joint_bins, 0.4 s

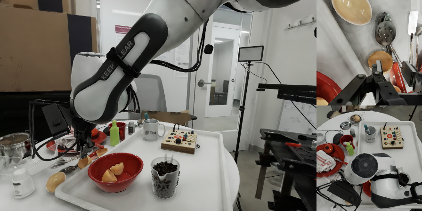R joints 26 70 -19 -71 11 155 124, 791 138 67, 33 -10 -94, 87 -36 34, 32. Camera 350 484 336, 39 -90 -19, -91 -41 2

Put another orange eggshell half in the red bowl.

129 142 121 145 128 123 142 100
